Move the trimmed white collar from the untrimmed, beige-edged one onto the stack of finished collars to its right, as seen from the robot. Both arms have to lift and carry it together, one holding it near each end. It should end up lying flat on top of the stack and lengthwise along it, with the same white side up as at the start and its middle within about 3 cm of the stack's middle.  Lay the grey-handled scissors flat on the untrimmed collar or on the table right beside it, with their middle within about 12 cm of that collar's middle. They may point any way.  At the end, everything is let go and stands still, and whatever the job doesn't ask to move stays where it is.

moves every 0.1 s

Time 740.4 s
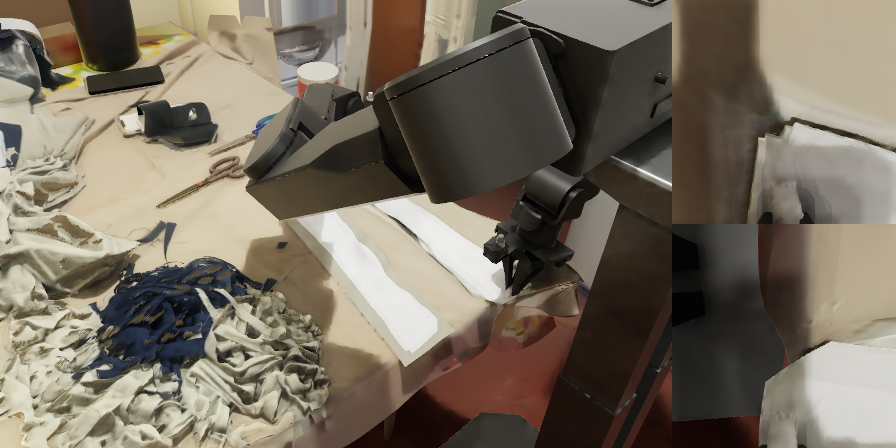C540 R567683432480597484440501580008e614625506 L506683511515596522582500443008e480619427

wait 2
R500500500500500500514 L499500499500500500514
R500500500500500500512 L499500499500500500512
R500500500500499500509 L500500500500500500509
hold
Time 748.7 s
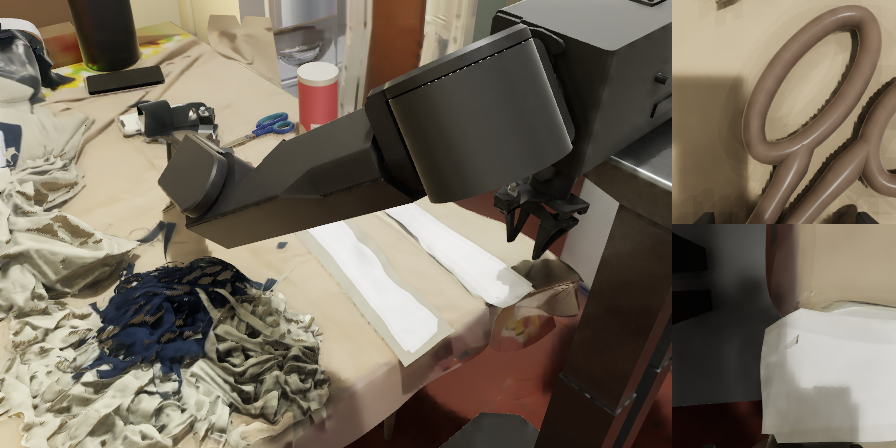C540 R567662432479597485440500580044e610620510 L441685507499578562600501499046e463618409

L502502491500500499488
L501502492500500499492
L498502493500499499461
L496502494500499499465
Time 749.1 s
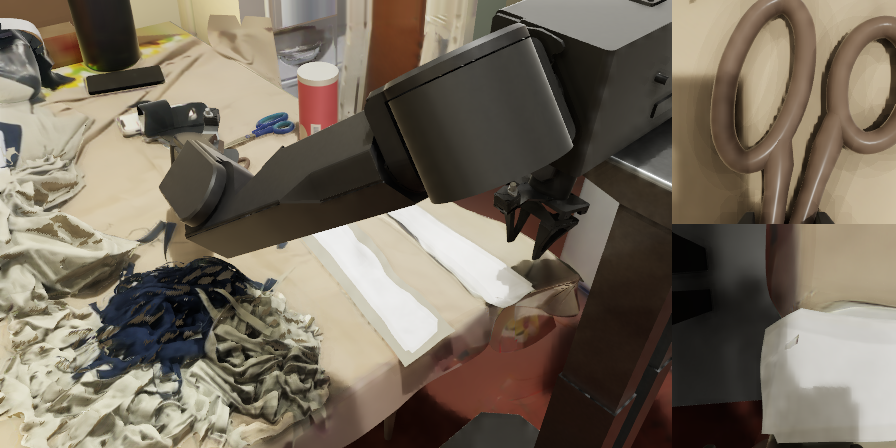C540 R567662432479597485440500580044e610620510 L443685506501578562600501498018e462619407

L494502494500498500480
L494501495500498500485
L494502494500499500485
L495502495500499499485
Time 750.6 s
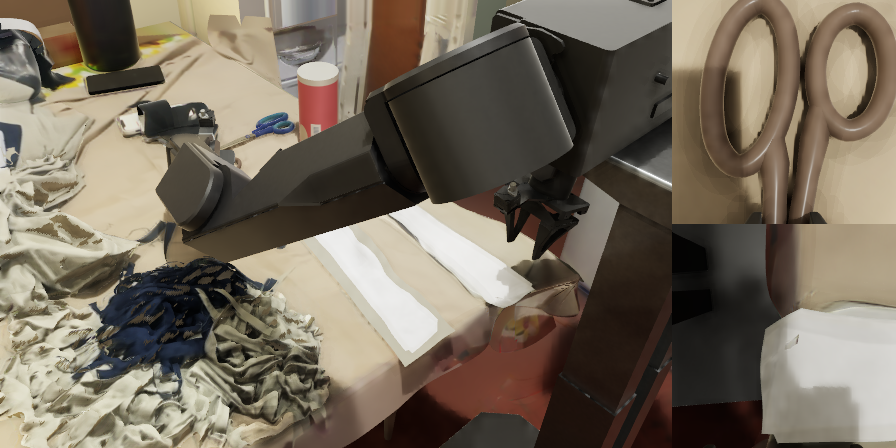C540 R567662432479597485440500580044e610620510 L441684503500580560600500501016e462620403

L511466494502500501490
L528454497504500501490
L545460500507503500490
L548471500508503500490
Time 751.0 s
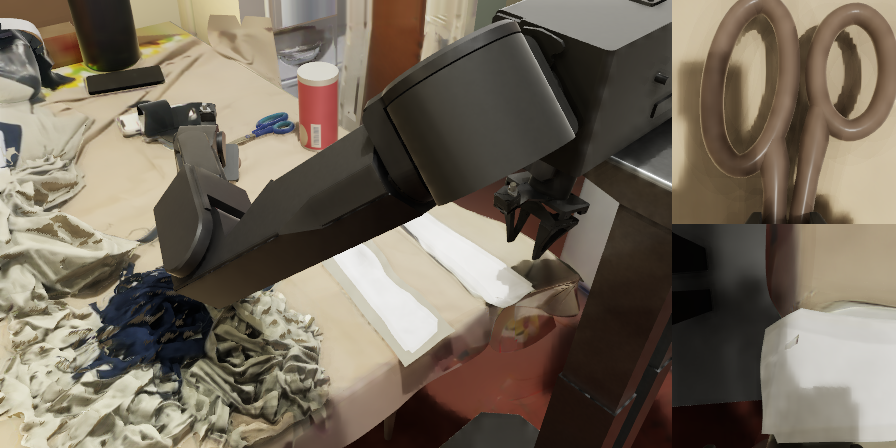C540 R567662432479597485440500580044e610620510 L446677495496581558600500507016e461626391

L545481496506502500490
L541485491505501501490
L537484490505500501490
L537482492505501501490
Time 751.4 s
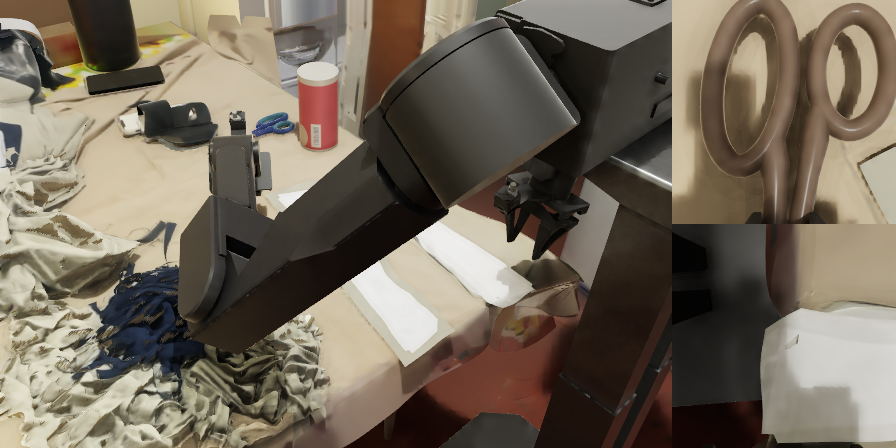C540 R567662432479597485440500580044e610620510 L460677488494581559599499510016e465634382

L538483493505501501490
L538483491505501501490
L537484490504501501490e518518486
L537485489504500501490e520518486
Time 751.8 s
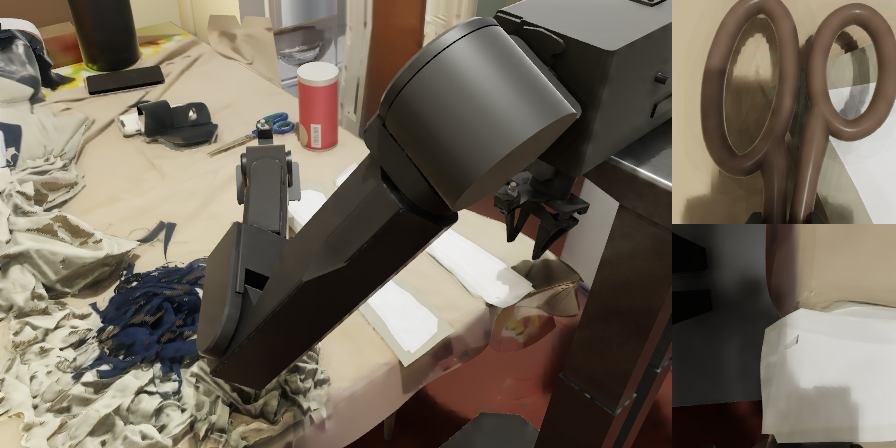C540 R567662432479597485440500580044e610620510 L470677480491581558599501514016e471640374

L538484491506499499490
L542483494506501499490
L542483493505501500490
L544484493505501500490
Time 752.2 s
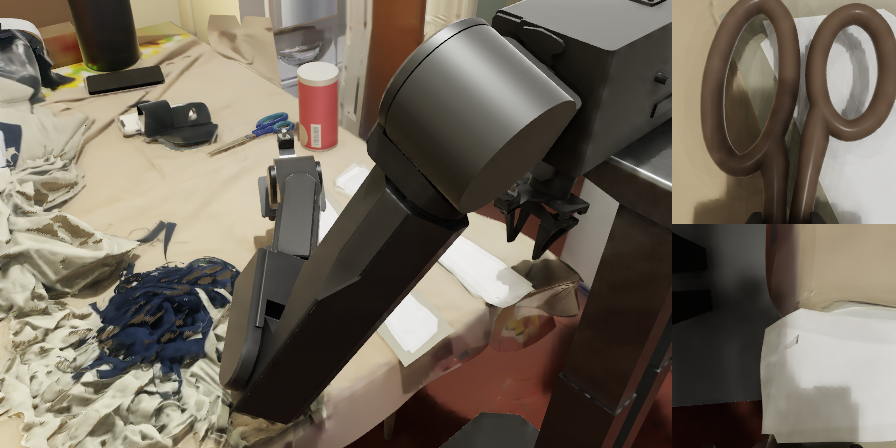C540 R567662432479597485440500580044e610620510 L480676472487581558598502519016e477646367

L545486493505501499490
L542493494504502499490
L536497497504502499490
L530499498504501499490
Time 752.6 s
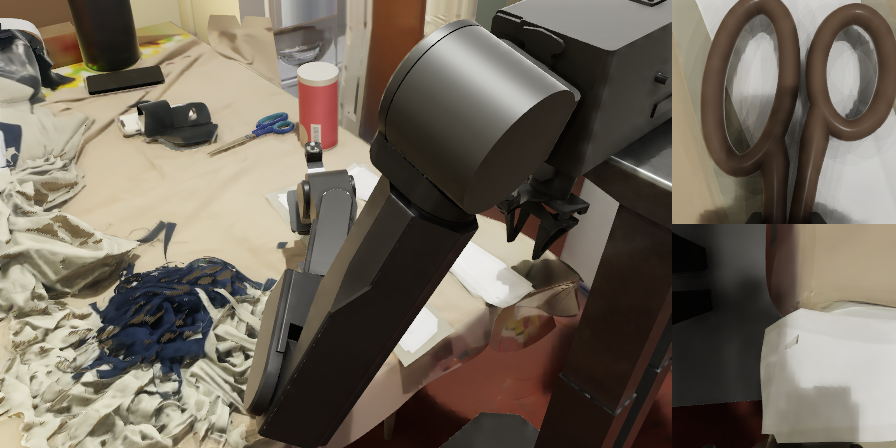C540 R567662432479597485440500580044e610620510 L491679466486581557598502521016e483649363

L526497501504501499490
L521493504504502499490
L515493509505502500490
L511495511505502500490
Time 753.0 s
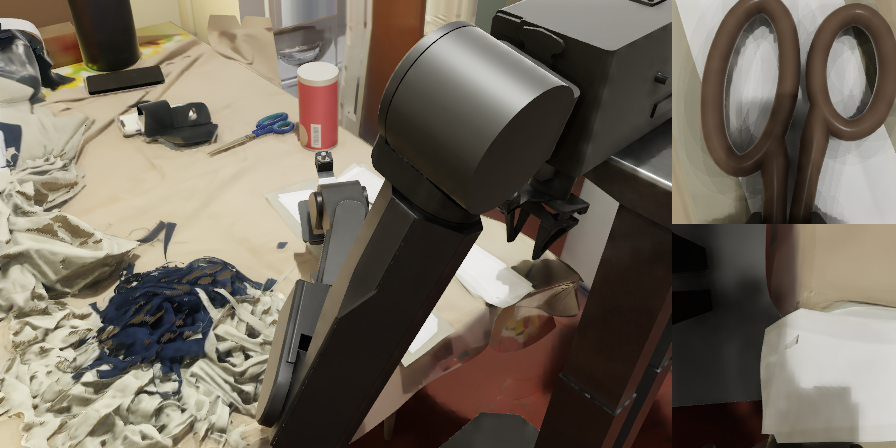C540 R567662432479597485440500580044e610620510 L495681464486580559598501522016e486651361

L511498509503502499490
L510500508502502499490
L509502508
L509503508e509505504
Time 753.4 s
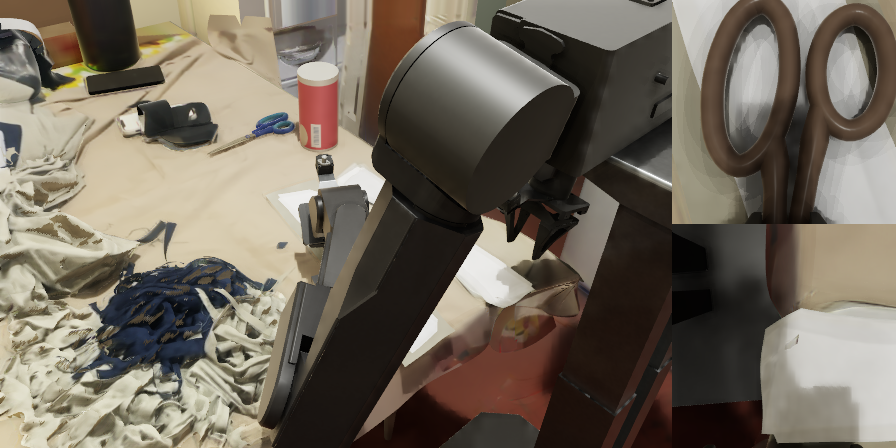C540 R567662432479597485440500580044e610620510 L495683465486579559598502521016e487651360

L510503508e509505504
L508499509
L504497508
L504497507
L504497508
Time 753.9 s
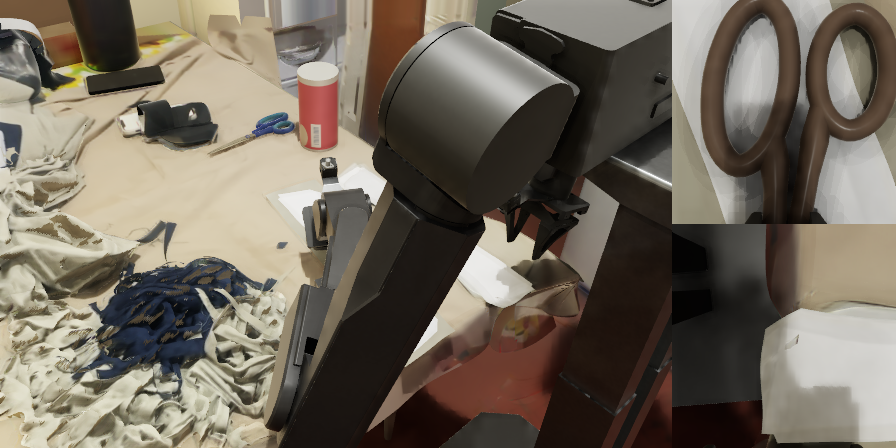C540 R567662432479597485440500580044e610620510 L497684465487579560598500520016e488652360

L504497507
L503497506
L501497504
L500497503
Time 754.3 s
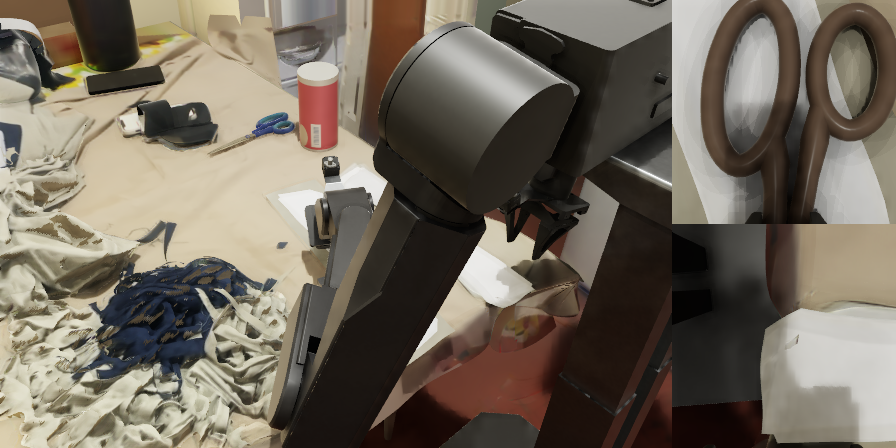C540 R567662432479597485440500580044e610620510 L498684466488579560598500520016e489652361

L500497502
L500498502
L500498502
L500498502
L500498501
L499498501
L499498501
L499498501
L500498501
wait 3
L500499500501500500522
L500499500500500500522
L500500500500500500519
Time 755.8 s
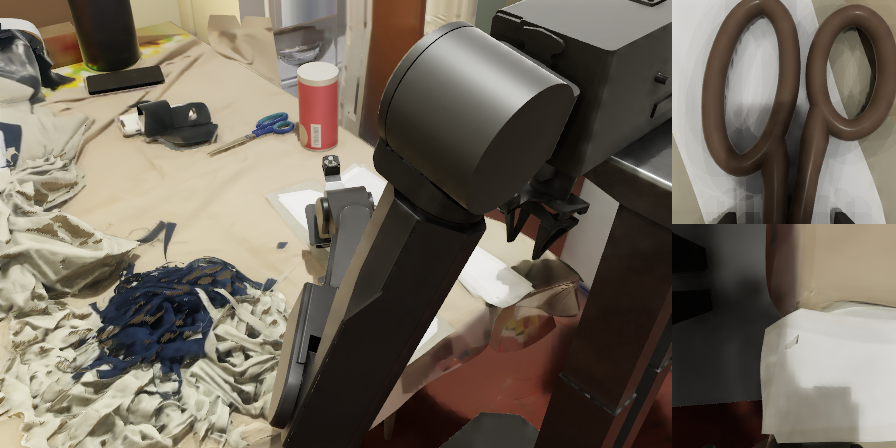C540 R567662432479597485440500580044e610620510 L498684466488579560598500520034e489652361

hold
hold
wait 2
L501480495500500500506
L502459490500500500506
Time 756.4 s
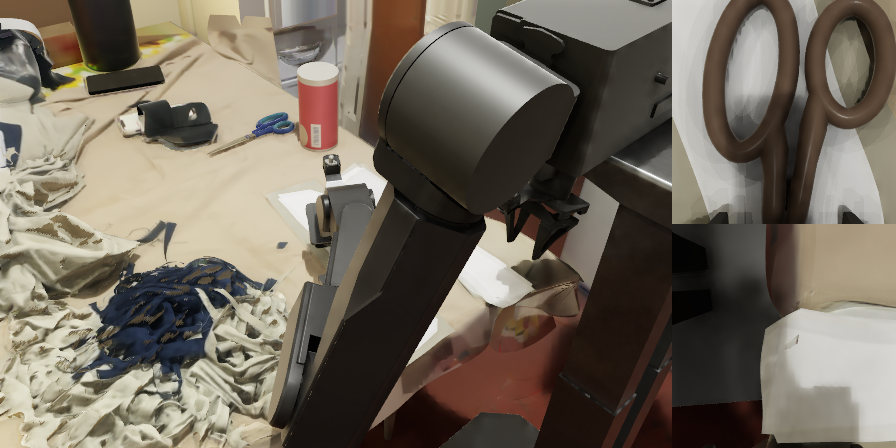C540 R567662432479597485440500580044e610620510 L499681465488581558598500520040e489652361

L504443484504501500516
L501442477504500501514
L499466482502500501508
L502485494
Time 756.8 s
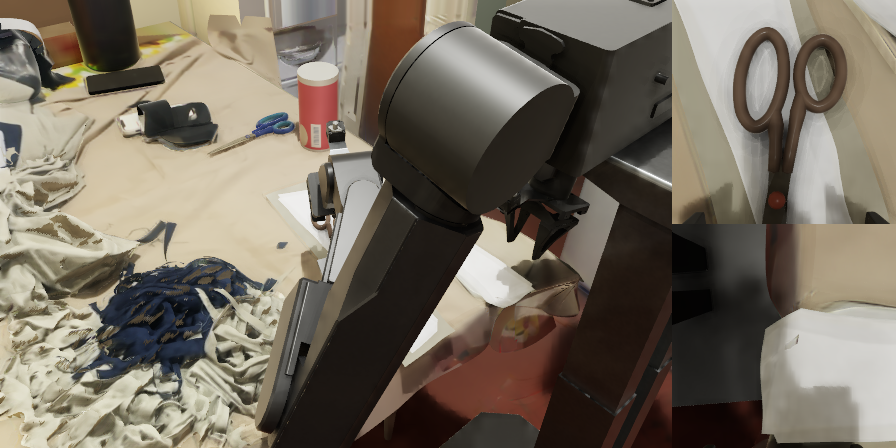C540 R567662432479597485440500580044e610620510 L500664459488578561598500520054e486651359

L501500497
L500502497
L500502497
L500502497
L499502497
L499502497
L499502497
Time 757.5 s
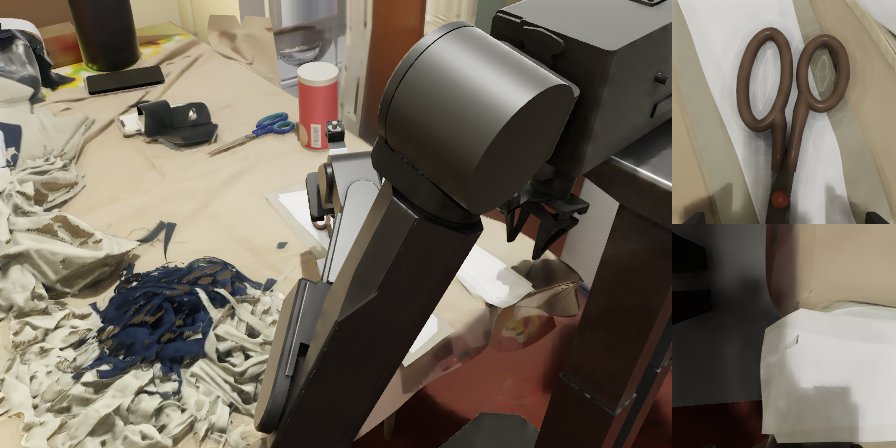C540 R567662432479597485440500580044e610620510 L499664459487578561598500520054e486650359

L501501498
hold
hold
hold
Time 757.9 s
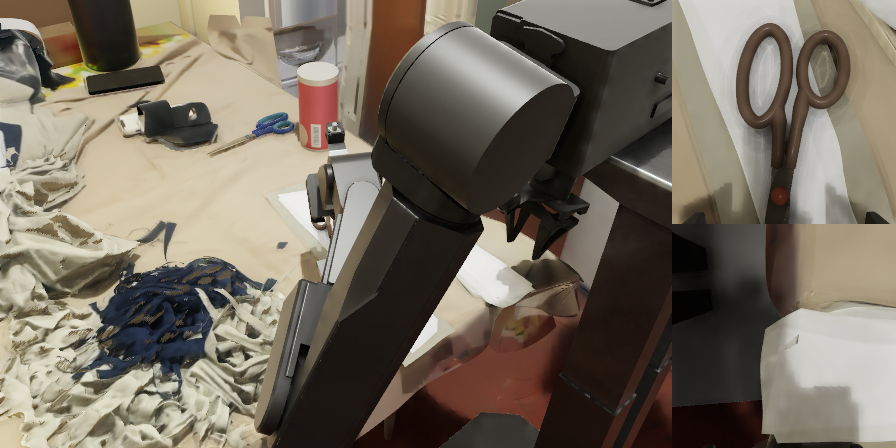C540 R567662432479597485440500580044e610620510 L499664459487578561598500520054e486650358

hold
hold
hold
hold
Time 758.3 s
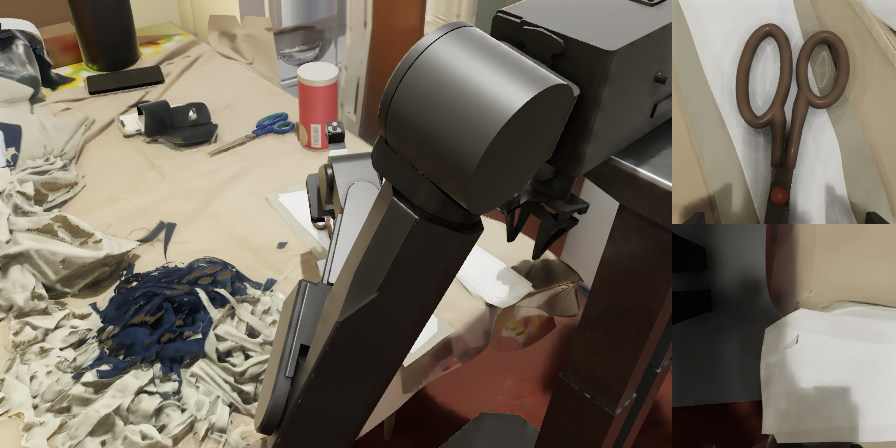C540 R567662432479597485440500580044e610620510 L499664459487578561598500520054e486650358

hold
hold
hold
hold
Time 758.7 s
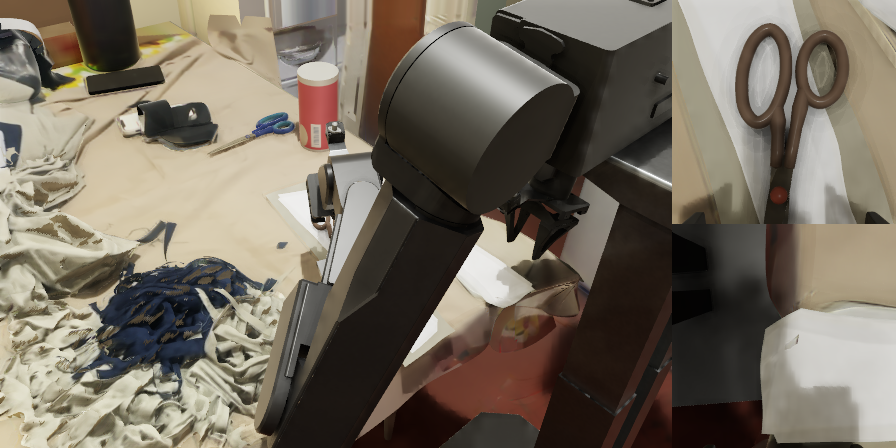C540 R567662432479597485440500580044e610620510 L499664459487578561598500520054e486650358

done
